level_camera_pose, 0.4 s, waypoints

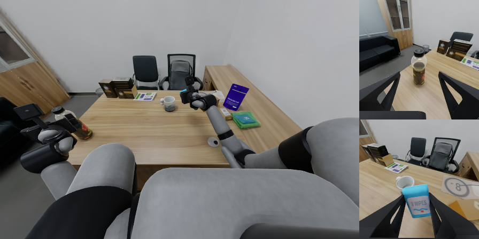R 35 358 575, -38 35 85, 91 -1 41, 49. L -517 322 291, -65 21 73, 75 0 66, 88. Base. Camera 553, 1 72 69, 100 -1 0
R509589394462535585591499541049 L371580323435521573575500566088 B500500500

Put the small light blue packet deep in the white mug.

R500587394458530586590501544006 L371580323435521573575500566089
